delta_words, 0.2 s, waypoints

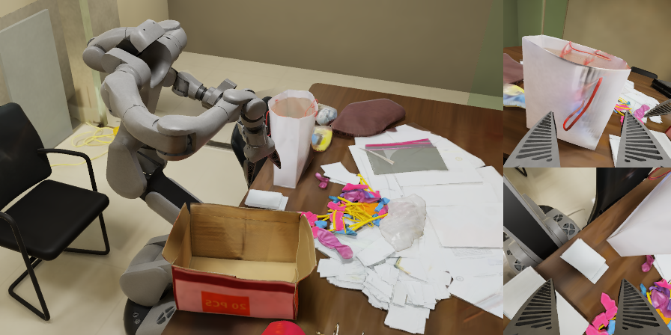R 42 1106 1575, 14 96 24, 85 -25 47, 114. L 34 1050 1825, 88 36 -31, -20 -30 -93, 119. Camera 1265, 0 56 83, 100 0 0

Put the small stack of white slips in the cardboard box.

R right 4 down 8 away 9 tipnear 2 ccw 6 tipleft 1 open 1 L close 1
